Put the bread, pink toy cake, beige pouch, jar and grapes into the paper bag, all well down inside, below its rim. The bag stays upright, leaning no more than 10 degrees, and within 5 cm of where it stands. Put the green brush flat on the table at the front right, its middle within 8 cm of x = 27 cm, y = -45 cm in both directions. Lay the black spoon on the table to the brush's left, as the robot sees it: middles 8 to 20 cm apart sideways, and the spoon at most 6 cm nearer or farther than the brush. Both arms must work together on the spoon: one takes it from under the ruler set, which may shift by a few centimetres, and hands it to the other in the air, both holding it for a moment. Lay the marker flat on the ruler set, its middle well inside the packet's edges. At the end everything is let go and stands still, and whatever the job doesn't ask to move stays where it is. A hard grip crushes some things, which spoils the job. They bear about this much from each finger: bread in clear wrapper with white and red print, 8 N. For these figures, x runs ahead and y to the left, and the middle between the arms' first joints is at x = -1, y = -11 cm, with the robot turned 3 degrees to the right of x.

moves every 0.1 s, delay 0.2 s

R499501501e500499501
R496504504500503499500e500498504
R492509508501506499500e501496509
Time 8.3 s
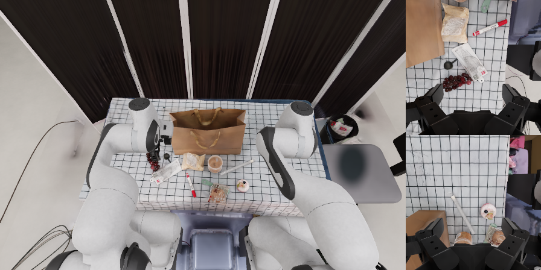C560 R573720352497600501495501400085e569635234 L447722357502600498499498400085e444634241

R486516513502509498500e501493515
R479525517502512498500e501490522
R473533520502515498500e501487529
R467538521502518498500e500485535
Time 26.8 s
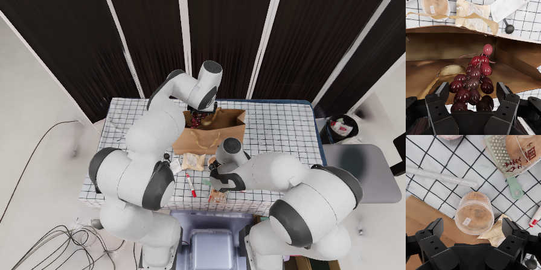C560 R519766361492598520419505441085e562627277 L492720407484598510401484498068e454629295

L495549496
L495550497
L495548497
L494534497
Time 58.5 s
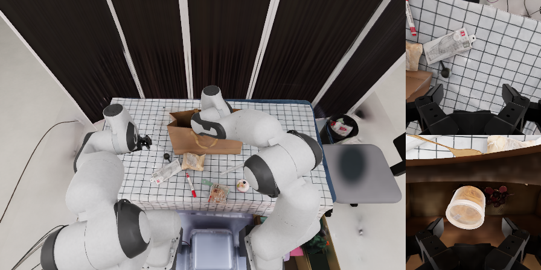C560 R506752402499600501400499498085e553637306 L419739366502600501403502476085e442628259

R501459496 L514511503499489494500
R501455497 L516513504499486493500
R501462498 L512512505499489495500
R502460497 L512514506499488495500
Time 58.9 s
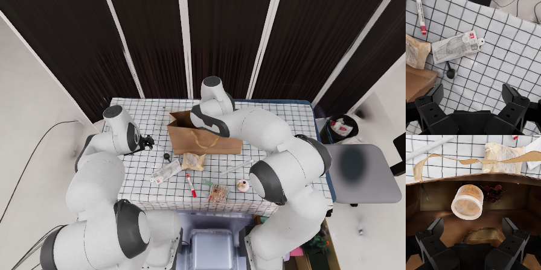C560 R506739402499600501400499498085e556634301 L423740365508600501405507468085e442628259

R503458496 L513515507499487494500
R504454496498499499500 L515517507499485494500
R503462497 L510515507499488495500
R515468491499496500500 L511515507499488495500
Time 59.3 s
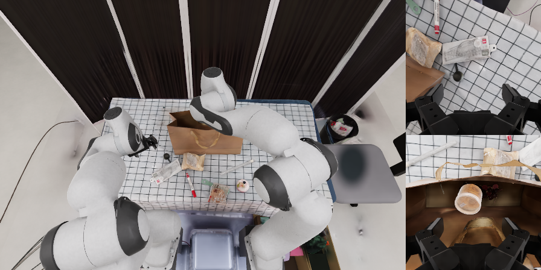C560 R506727402499600501400499498085e557632297 L428743365515599500411513457085e441628260

R526476485498494500500 L512515508499487494500
R537480480498492499500 L515517508498485494500
R531486482498494499500 L510515507498488496500
R534492478498493499500 L510515507498488496500
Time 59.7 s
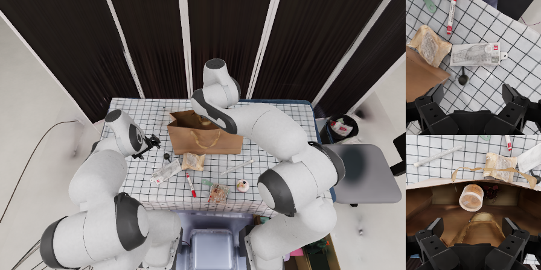C560 R510717401499600501400499493085e560630293 L432746365522597500418519446085e441627263

R537497474498492500500 L511515507498487495500
R542501471498491500500 L513516507497486494500
R536501474499493500500 L510515507497489496500
R538500473499492500500 L510516507497488496500
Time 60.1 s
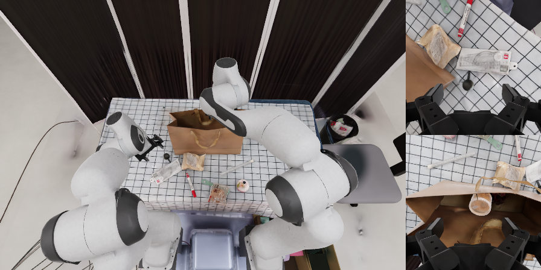C560 R521715396500600499401500483085e564628286 L438749366530595500428523435085e440627266

R538500473499491500500 L511516508497487495500
R542500471499490500500 L513518507496486494500
R536500476500492499500e522498472 L509516506497489496500
R538500475500492499500e523499471 L509517506496489496500
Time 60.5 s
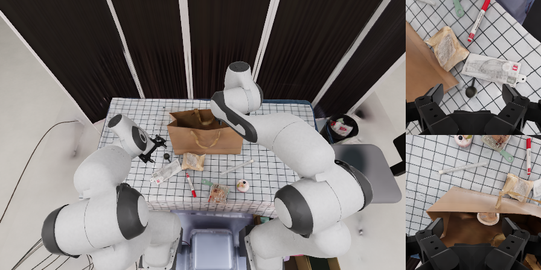C560 R530715390500600498403499476085e568627280 L442751366536593500436525428085e440627269

R540500474500491499500 L510517507495488496500
R544500472500490498500 L512517507495486495500
R537500475500491498500 L509516507496489497500
R538500474500491497500 L509517507495489496500
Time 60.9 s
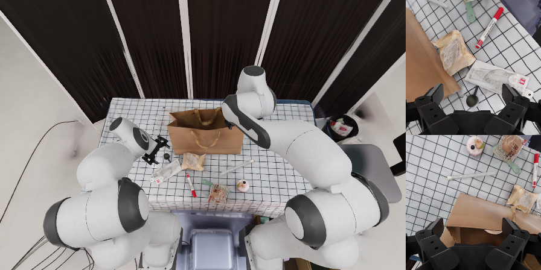C560 R541715385498600497405497468085e573626273 L447754366543590500446526420085e440627272

R540500474500490497500 L510517507494488496500
R545501472500489497500 L511518507493487495500
R539500476500491497500 L508516507494489496500
R541501475500491498500 L509517507494489496500
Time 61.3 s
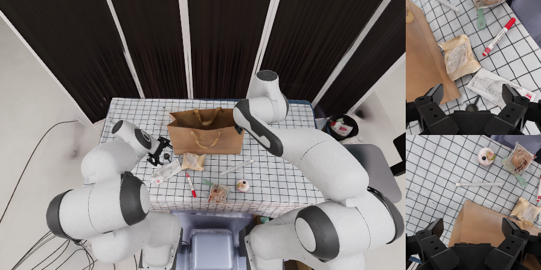C560 R553715378498600497409497458085e578627264 L452758366550587501459524412085e440627277

R542501475500491497500 L510517508493489496500
R546502473499489497500 L512518508493488495500
R539501477499491497500 L509516508494490496500
R539506476499490498500 L509516509493490496500
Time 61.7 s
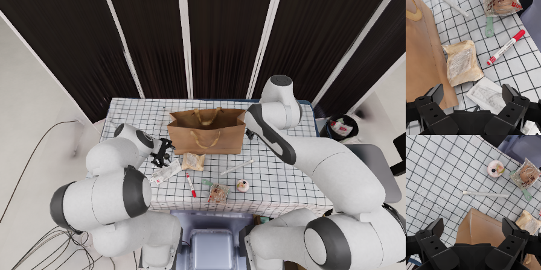C560 R562715373498600497413497451085e581628258 L456761366554584501468522408085e440627281

R539512476499489498500 L510517509492489495500
R543517474499487498500 L512517510491489494500
R535515478499489497500 L510515509492491495500
R529523482500489498500 L511516509491492494500
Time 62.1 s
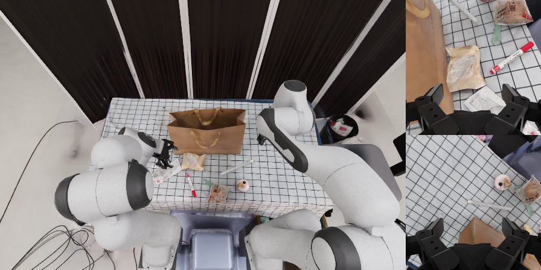C560 R573716367498600496419496442085e584630252 L461764366559580502480518404085e441627286

R523529486500488498500 L512515509491491494500
R521534489501488498500 L513515509491491494500
R519534490501489498500 L512515508491492494500
R514524493501492497500 L508512508493495496500
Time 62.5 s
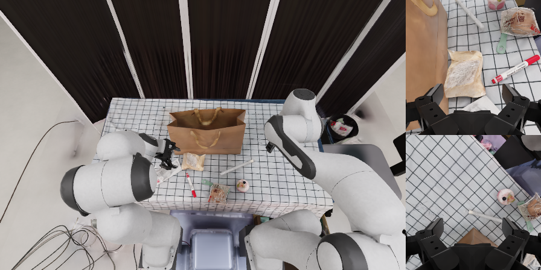C560 R581724361499600494427495432085e587631249 L465767367565576503491511401085e442628292

R510521496501494497500 L506511508494496497500
R507518499501495497500 L505510508495496497500
R506518501501495497500 L506510508495496497500
R507518501501496497500 L506510507495497498500
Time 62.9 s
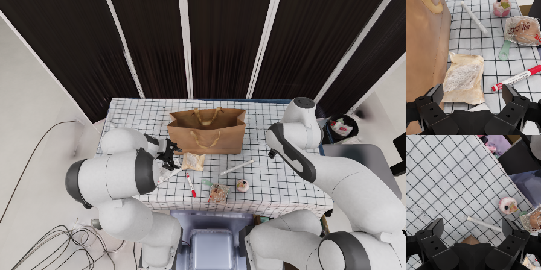C560 R583731359499600494432495427085e588631249 L468769367568573502497506400085e443629296

R507517502501496497500 L505510507495498498500
R506516502500497497500 L505509507496498499500
R506515502500497497500 L504509507496498499500
R506514502500497497500 L505509506496498498500
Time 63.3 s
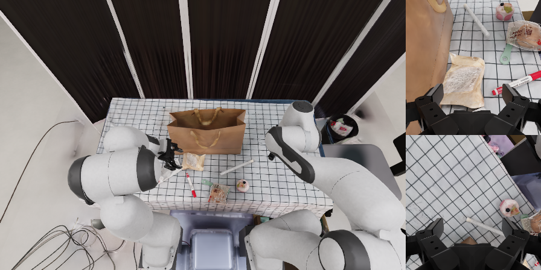C560 R583734359499600494434495425085e588631250 L469770367570572502500504400085e443629297

R506513502500497497500 L505508506496498498500
R505510502500498497500 L503508506497499499500
R505508502501498497500 L502507506
R505506503501498497500 L502506506
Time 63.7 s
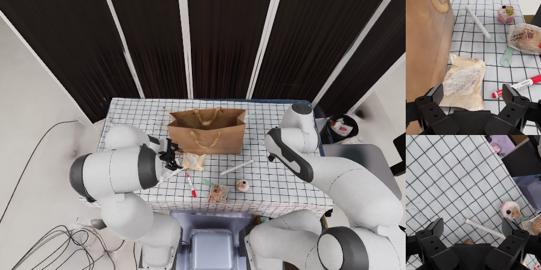C560 R584737359499600494435494424085e587631251 L470770367571571502502502400085e444630299

R505505502501499497500 L502506506
R505504502 L502506506
R504504502 L501506505
R503504502 L500505504
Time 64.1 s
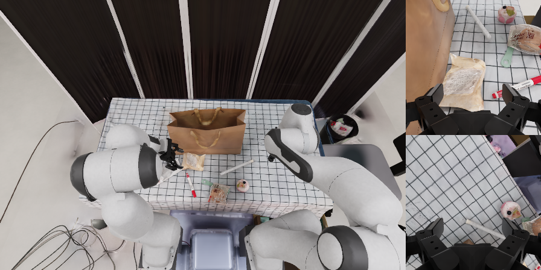C560 R584737359499600494436495423085e587630251 L470771368571571502502501400085e444630300

R501503501 L499503502
R500502501 L498501501
L498499500
L498498499
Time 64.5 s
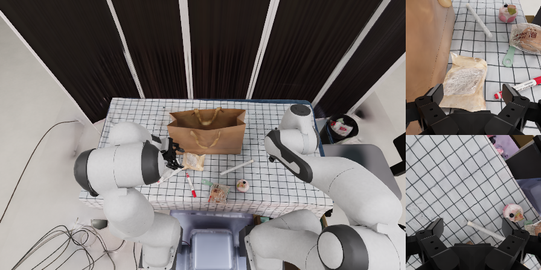C560 R585738359501600494437497423085e587630252 L471773369570571501502499400085e444631303

L499497499
L500498499
L500498499
L500498499
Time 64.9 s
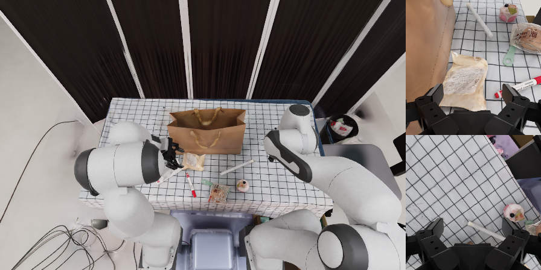C560 R585739360502600494436497423085e587630252 L470773369571571501502499400085e444631303

L500498499
L500498499
L500498499
L504505501
L508513504
L511521505
L512529507
L510535507
L508537508500502503500
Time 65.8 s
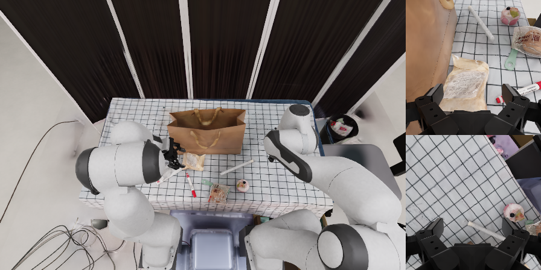C560 R585739360502600494436497423085e587630252 L473773369572569502503499400085e445632304

L506538507501502503500
L505537506501502504500
L502530505501502504500
L502528505501502504500
